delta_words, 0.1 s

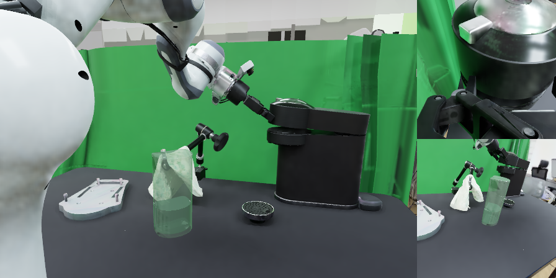R 207 113 895, 81 57 -13, -15 0 -99, 84. Camera 388, 0 20 98, 100 0 0

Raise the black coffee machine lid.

R left 7 down 8 away 1 cw 1 tipright 1 close 1
